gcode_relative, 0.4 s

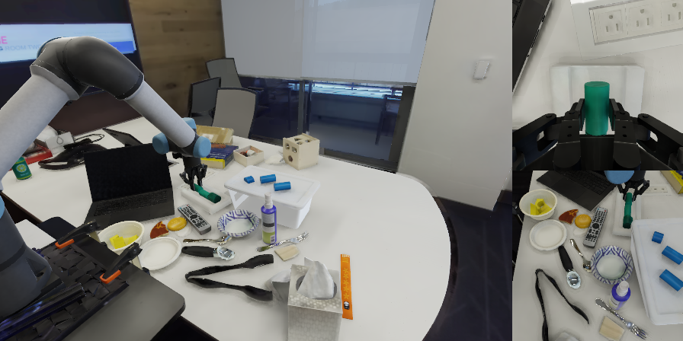R 689 146 47, -1 -2 -100, 98 -19 -1, 27. Camera -47 -660 653, 74 49 -46, 53 -85 -4

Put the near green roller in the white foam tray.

G91 G1 X0.0 Y0.2 Z-4.1 A0.0 B0.0 C0.0 S0.0
